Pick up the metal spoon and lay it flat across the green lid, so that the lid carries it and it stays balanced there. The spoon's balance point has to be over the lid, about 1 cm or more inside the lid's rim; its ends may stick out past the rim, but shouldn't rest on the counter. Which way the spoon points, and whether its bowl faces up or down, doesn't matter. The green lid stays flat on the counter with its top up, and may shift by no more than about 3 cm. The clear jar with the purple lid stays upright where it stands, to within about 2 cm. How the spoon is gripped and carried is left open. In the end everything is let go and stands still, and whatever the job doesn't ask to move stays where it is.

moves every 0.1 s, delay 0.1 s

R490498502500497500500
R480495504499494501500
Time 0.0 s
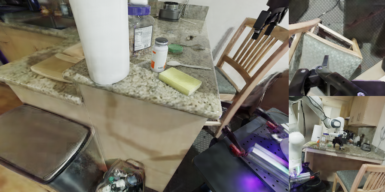C542 R632543397510599503412510454088e646436284

R460491508499487501500
R444487513498482502500
R427487517497478503500
R418488519496475503500
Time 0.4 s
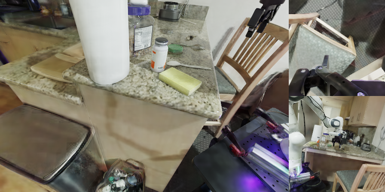C542 R621541399509600505418510444088e645436286

R413493520495473503500
R411497521495472502500
R411503522495472502500
R412508522494472502500
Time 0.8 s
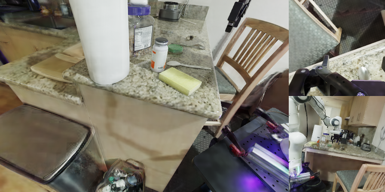C542 R596538403505600505435507424088e640436296

R416513522494473502500
R420516522495474502500
R435515520495479502500
R447513517496483502500
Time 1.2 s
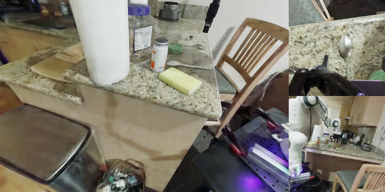C542 R572542408502600503457504410088e630438308

R463509514497488501500
R473505510497491501500
R481502507498494501500
R486500504498495502500
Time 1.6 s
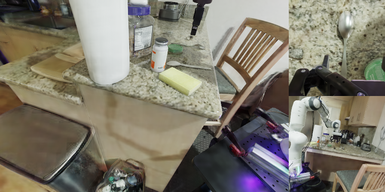C542 R561546411501600502468502405088e623441315

R490498502498497501500
R493498500498498501500
R494497500498498501500
R495498499498498501500
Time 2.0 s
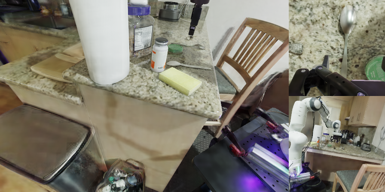C542 R559546412501600502470502405088e622441317

R495498499498498501500
R496498499
R497499500
hold
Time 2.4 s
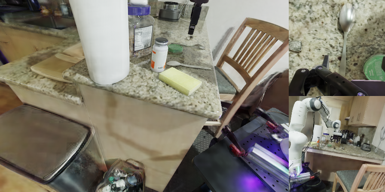C542 R558545412500600501472501404088e622441317

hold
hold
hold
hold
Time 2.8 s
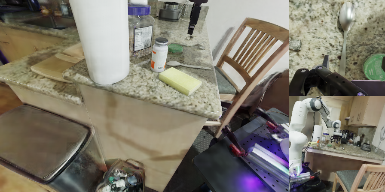C542 R558545412500600500472500404088e621442318

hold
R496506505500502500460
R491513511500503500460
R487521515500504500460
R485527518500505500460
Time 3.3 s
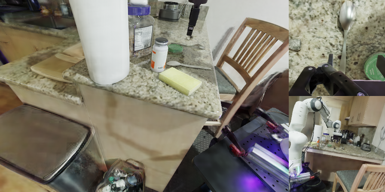C542 R557547413500600499472500404069e620442319

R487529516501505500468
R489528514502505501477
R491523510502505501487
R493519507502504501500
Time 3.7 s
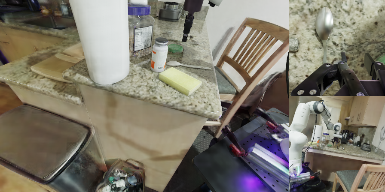C542 R555555416501600498470498405034e617445324

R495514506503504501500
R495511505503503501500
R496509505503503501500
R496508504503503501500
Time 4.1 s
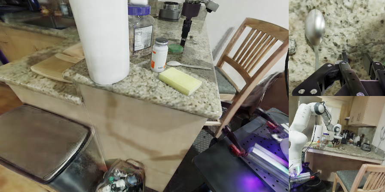C542 R554559417501600497470498405032e615447326

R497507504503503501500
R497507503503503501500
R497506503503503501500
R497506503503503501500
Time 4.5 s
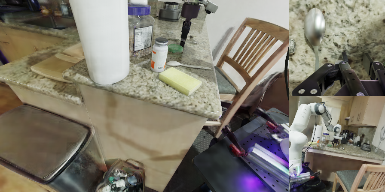C542 R554560417501600498470498405032e615447327

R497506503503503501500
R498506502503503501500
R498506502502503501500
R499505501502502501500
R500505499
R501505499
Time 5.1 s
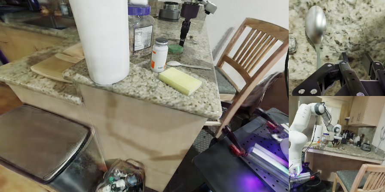C542 R553560418500600499468499405032e615447327

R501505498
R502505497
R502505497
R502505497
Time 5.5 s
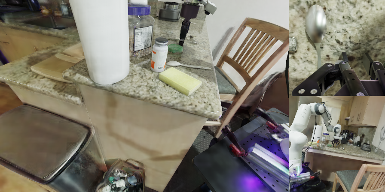C542 R553560418499600500467500406032e615447327

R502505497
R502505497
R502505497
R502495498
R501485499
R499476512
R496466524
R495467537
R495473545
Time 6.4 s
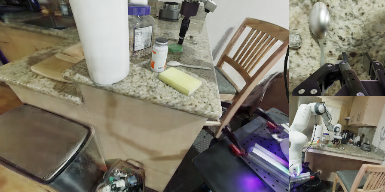C542 R552557421498600501467501406032e615448327

R496487544498499498500
R496499540497499498500
R497506530497498498500
R498508521497497498500
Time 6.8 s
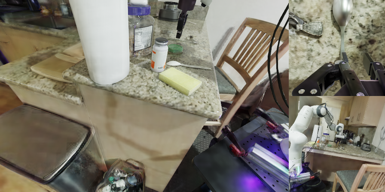C542 R550555431498600502464501407032e612452333

R500505513498497498500
R501502509498497499500
R501498507499497499500
R500500500500500500500
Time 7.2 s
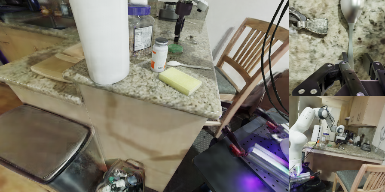C542 R550560434499600501464500407032e610455336

hold
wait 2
R500501500500500500468
R500502500500500500468
R500503499500500500471
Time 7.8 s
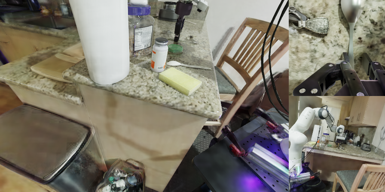C542 R550560434499600501464501407024e610455336

R501503497499500499481
R501503496499500499489
R501503496499500499489
R501494496499500499489
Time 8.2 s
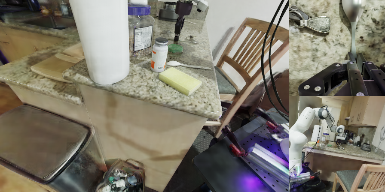C542 R550560435499600502464501407011e610455336

R501485496
R498468492498505499490
R496451488498510499490
R483449468498516499490
R471452450499521499490
R465466439499523499490
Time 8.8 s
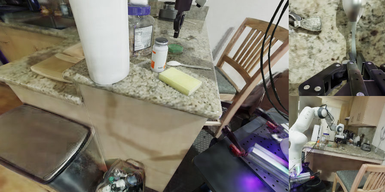C542 R546554431499600501454501411011e610453334

R467480435498523499490
R479490446498519498490
R490493461499515498490
R498493476500510499490
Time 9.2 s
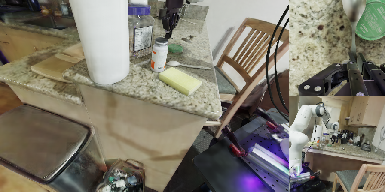C542 R533552413500600499436499423011e609450327

R501491486501507500490
R503488492502504500490
R503486495
R503484497
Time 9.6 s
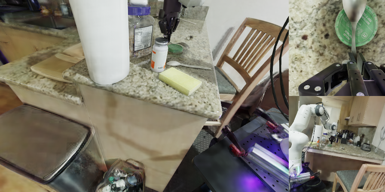C542 R532555408501600498431499428011e608449325

R503483498
R504483499
R504483500
R505485500
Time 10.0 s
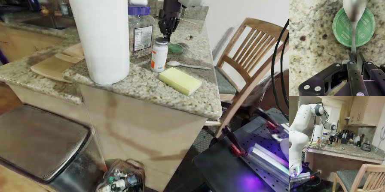C542 R531554407500600498431499428011e608449325

R505489500
R505495500
R504500500
R503502500
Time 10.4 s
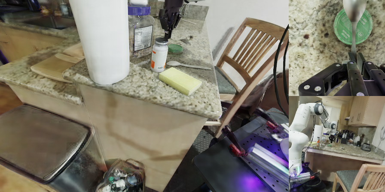C542 R532550407499600501431500428011e610447323

R502503500
hold
hold
hold
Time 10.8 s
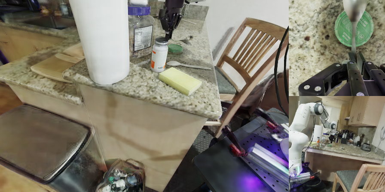C542 R533550407500600500431500428011e610447323

R499500502
R498500502
R498500502
R497500502
R497505501
R496510501
R496513501
R496514501
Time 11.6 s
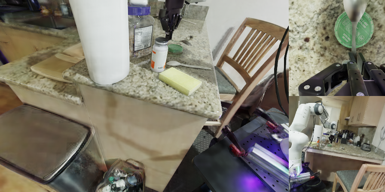C542 R533551407501600500431500428011e610447323

R496513502
R495511502
R495508503
R495507504
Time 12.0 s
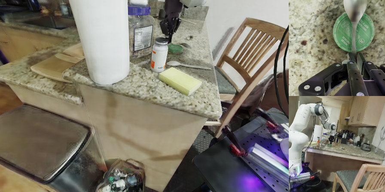C542 R533554406502600498431500428011e609448324

R495505504
R495505504502500502490
R495504504502500502490
R495504504502500502490
R495503504502501502490
R496503505502501502490
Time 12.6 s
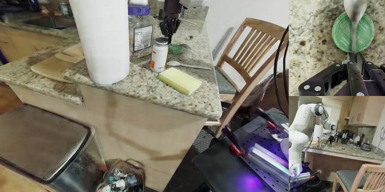C542 R533555406502600498431500428011e609448324

R497503503
R498503502
hold
hold
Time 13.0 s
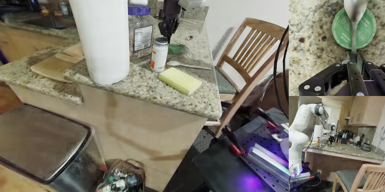C542 R532556407501600500430500428011e608449324

hold
R501500498
R501500498
R501500498
R501500498
R501500498
R501500498
R501500498
R501500498500500500524
R501499498500500500524
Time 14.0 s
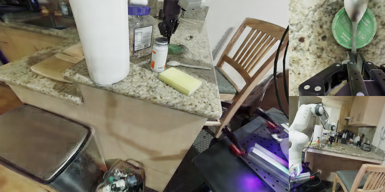C542 R531556407501600500430500428011e608449324

R501499498500500500524
R500497500500499501515
R500488500500499501505
R500480500
